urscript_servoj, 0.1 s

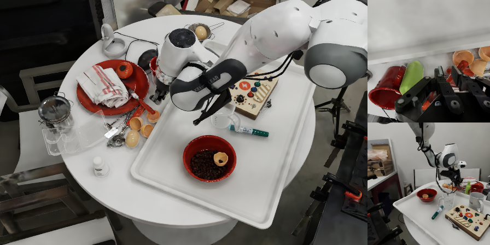R joints 6 64 -8 -78 6 158 6, 779 2 76, 27 -4 -96, 13 99 0, 19. Camera 321 713 1148, 26 -51 -82, -89 -45 -1
servoj([0.1117, 1.1250, -0.1331, -1.3621, 0.1074, 2.7627, 0.1012])
rq_move(197)

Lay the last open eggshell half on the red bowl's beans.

servoj([0.1160, 1.1624, -0.1360, -1.3161, 0.1155, 2.7379, 0.1281])
rq_move(198)
